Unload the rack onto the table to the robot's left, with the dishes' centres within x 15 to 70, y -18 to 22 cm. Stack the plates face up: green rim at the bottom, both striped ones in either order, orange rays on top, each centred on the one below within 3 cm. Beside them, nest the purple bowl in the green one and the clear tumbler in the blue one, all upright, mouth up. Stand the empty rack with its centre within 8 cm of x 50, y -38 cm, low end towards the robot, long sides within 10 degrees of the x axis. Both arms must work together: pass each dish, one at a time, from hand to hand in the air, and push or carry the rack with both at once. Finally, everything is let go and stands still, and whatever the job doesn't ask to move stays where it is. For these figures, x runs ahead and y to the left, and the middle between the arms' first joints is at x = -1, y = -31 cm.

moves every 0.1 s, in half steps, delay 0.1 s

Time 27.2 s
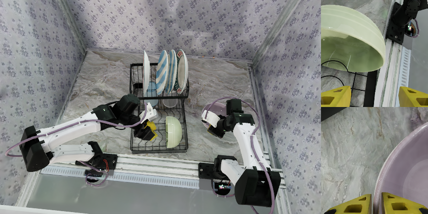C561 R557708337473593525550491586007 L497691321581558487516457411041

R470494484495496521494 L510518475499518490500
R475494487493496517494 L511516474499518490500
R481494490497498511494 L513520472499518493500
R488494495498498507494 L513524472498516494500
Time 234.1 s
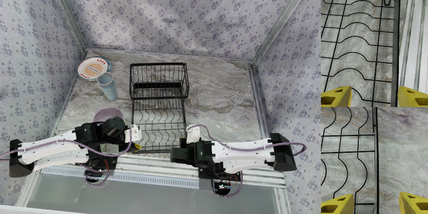C561 R532703326498575566600500503039 L478706315572569510513501401040

L505508490501500499500
L506506492501500499500
L506506492501500499500
L509504495502500496500
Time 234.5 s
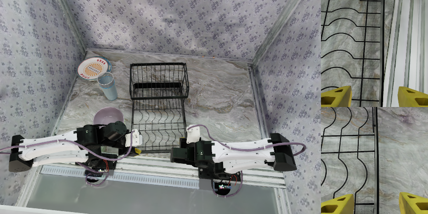C561 R532703326498575566600500503039 L478708311571570506509500400040

L509504495502500496500
L509504495502500496500
L509502495502500496500
L507502499
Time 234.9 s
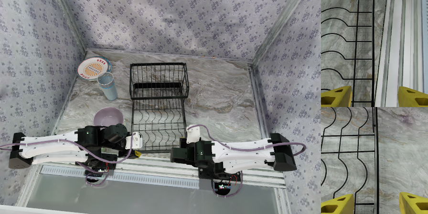C561 R532703326498575566600500503039 L479709308571570502504499400040

L507500505
L505498509503494497500
L506496510503494497500
L505496512503494497500
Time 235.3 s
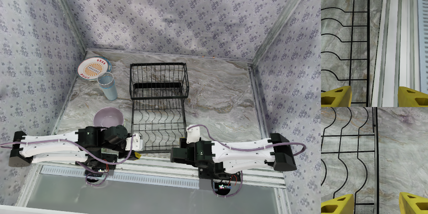C561 R532703326498575566600500503039 L479709307571570502503499400040

L506496510503494497500
L506496510503494497500
L505498509
L501498504
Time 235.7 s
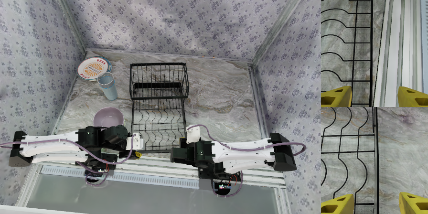C561 R532703326498575566600500503039 L480709309572569504506500400040

L501500501
hold
hold
hold
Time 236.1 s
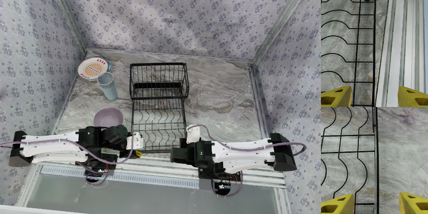C561 R532703326498575566600500503039 L480709309572569505507500400040

hold
R499516517 L516516499
R500530533 L531532502
R503532530 L530528503
R501540526499494499500 L534522505
R497540524499492499500 L537510505502500490500
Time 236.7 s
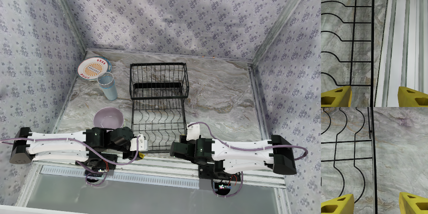C561 R532705331499575566600501501039 L483715309568573504506500400040

R497540527499494499500 L538510504502500490500
R496536522499494499500 L532510503500500492500
R492532518499492499500 L530508503502500493500
R495532515497494497500 L527504503500498492500
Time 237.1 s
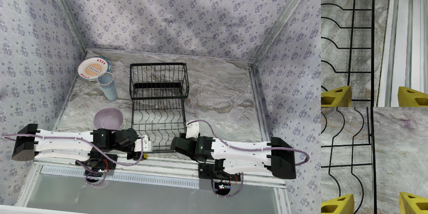C561 R532708334498575567600501501039 L487719309569572504506500400040

R498534513497494497500 L524500503500498492500
R499534511496496496500 L521502503500498494500
R501536510498496494500 L518504502
R499536511498496494500 L518508502
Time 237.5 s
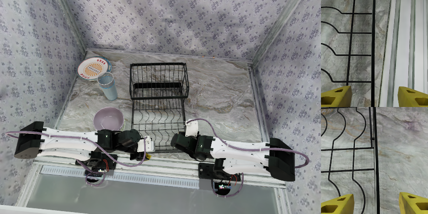C561 R532710337497574567600502502039 L490720309570571504506500400040

R501532507499496496500 L513504502
R503526503497496497500 L507500502
R501522499 L504496502
R504522499 L503496500
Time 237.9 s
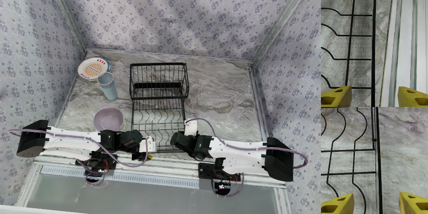C561 R531711338497574567600502503039 L491721310571570505507500400040

R506522498
R506522498
R506518498
R501512499
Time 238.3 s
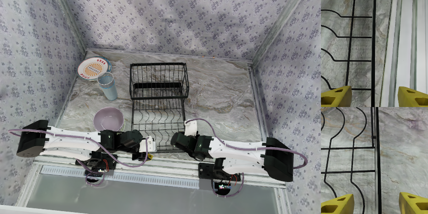C561 R532714338497575566600501504039 L492721310571570505507500400040

R500506500
hold
hold
hold
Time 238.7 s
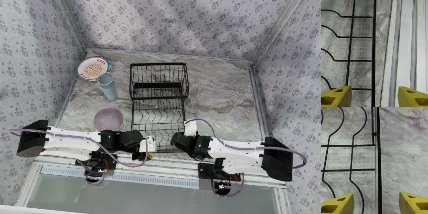C561 R531714338497575566600501504039 L492721310571570505507500400040

R503500500499500499461 L500500500501502499460
R503500500499500499461 L500500500501502499460
R501500499499500499484 L500500500500502500484
hold
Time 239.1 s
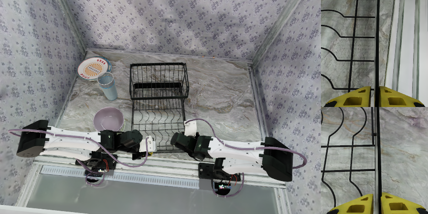C561 R531714338497575566600501504004 L492721310571570506508501400004

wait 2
R501482499 L500482497
R501464499 L499464496
R503446503 L501446499
R505430509 L504430504
R513438523504502499497 L510442520
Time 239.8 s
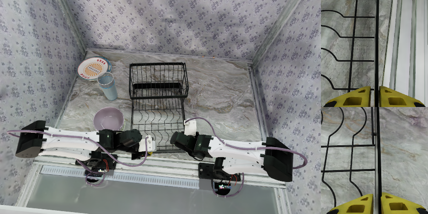C561 R531712338497577563600501504004 L491719310571570504507499400004

R518450535509502498497 L515456535504504499496
R524460554513504497497 L521468554509506498496
R530462567514504495497 L527474567509508498496
R536464580514504495497 L532476581510508499496
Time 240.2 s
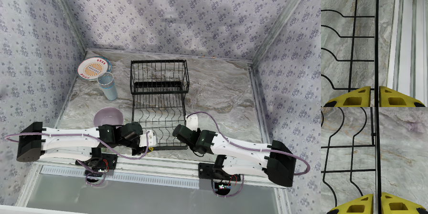C561 R533710343496579561600503502004 L493715315571571501506495400004

R539466586516504494497 L535478587511510498496
R542466589517504493497 L536478591511510498497
R539468591516504491497 L533482594511510498496
R538468594518504490497 L533482597511510498496
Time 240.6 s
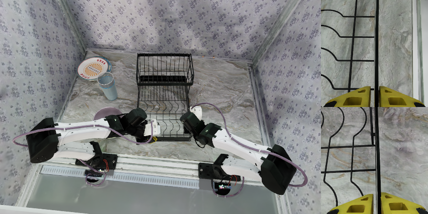C561 R539709354497580560600505499004 L498715327571571498503494400004

R537468596516504488497 L533480597511510498496
R538466597516504488497 L532478600511508498497
R538464597515502490497 L532476600511508498497
R537462598515502490497 L534476601511508498497
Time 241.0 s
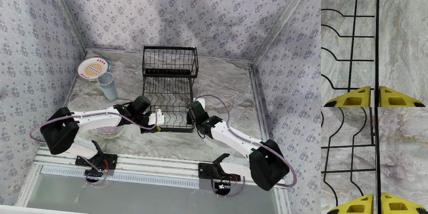C561 R544710366499580560600505495004 L502715340570571496500495400004

R537462598516504488497 L534476601511508498497
R537462598516504488497 L532476602510508496497
R537462601518504490497 L532476602510508496497
R535470597516504491497 L532484600510508496497
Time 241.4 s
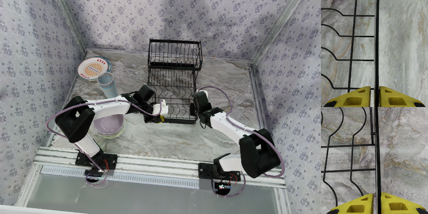C561 R549711378502580560600504493004 L506716354570572494497495400004

R534478595516502491497 L530492597510508496497
R529486584516502491497 L526500584509506495496
R523492574516502491497 L523504574506506495496
R516492558515500492497 L517504555506504495496
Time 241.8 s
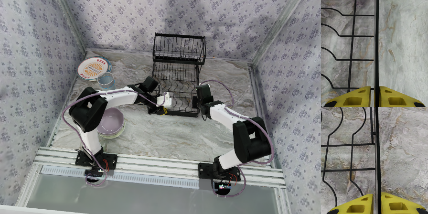C561 R553713388503579561599503490004 L510719365569572494494498400004

R514494546513500494497 L514502543503504495497
R511490536512500492497 L511498530503502495497
R508490530510500494497 L510496523
R507490526510500494536 L509494519500500494536
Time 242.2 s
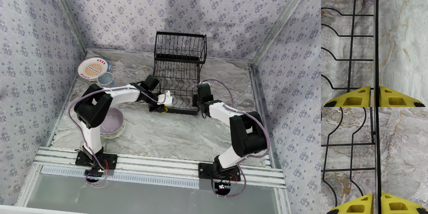C561 R554714391504578562599503490004 L511721368569572495493499400004

R508488525510500494536 L509494519500500494536
R506486524509500495524 L507496517499502496523
R501478526511500498500 L505498512
R500478524513500499500 L505500509
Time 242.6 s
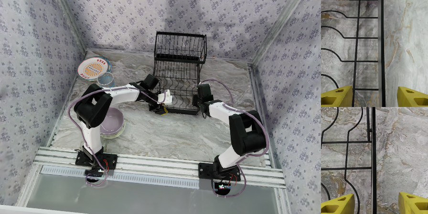C561 R555716391505579561600500491038 L511720370571571496493501400038

R500478524513502499500 L501504504
R497464508511502501500 L483492499
R495452488508502500500 L466476498
R492434467507500502500 L452454500
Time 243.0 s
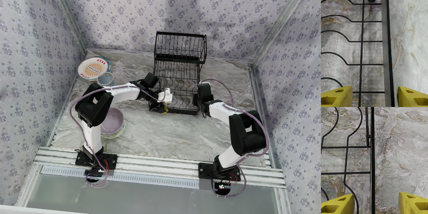C561 R555715392507577563600499491038 L511720371571570495493501400038

R492416451507500502500 L445434498
R489414446 L451414493
R492430446 L459402491
R497462457493502501500 L474422489
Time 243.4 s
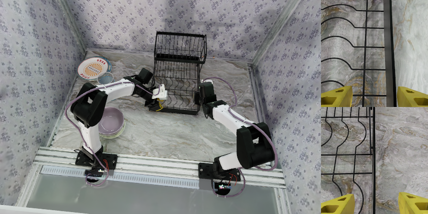C561 R555702387506573568600500491038 L504714373570571494494498400038

R496478471493504501500 L482450486
R496488480494502502500 L487476479
R494486484 L490484480
R492484488 L492482485
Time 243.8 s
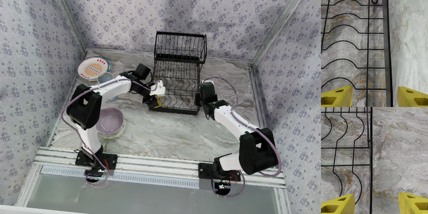C561 R555701384507575565600498491038 L502709373571570494493500400038

R492480491 L492480485
R492480494 L495480488
R495484497 L496484493
R496494498 L499492496
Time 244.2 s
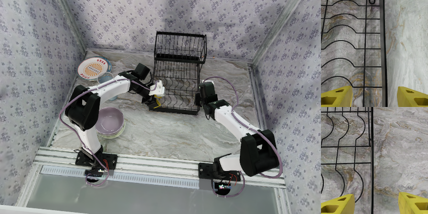C561 R554699383507575566600500490038 L501706372571570494492500400038

hold
L499504499
L500504500
hold
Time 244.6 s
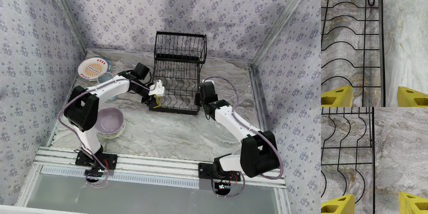C561 R554699383506575565600500490038 L501706372571570494492499400038

hold
hold
hold
hold
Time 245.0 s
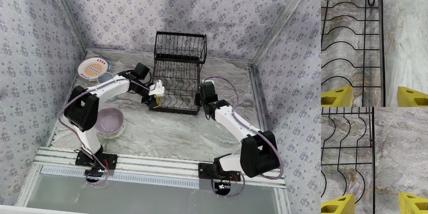C561 R554699383506575565600500490038 L501706372571570494492499400038

hold
hold
hold
hold
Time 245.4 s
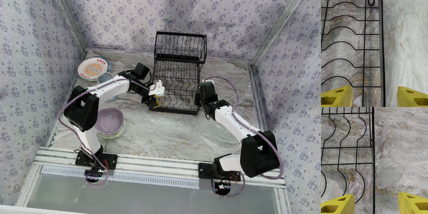C561 R554699383506575565600500490038 L501706372571570494492499400038

hold
hold
hold
hold
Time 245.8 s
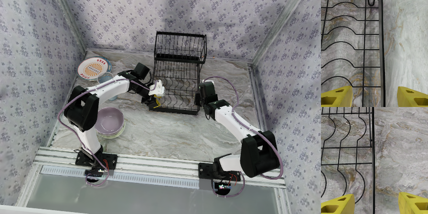C561 R554699383506575565600500490038 L501706372571570494492499400038

done
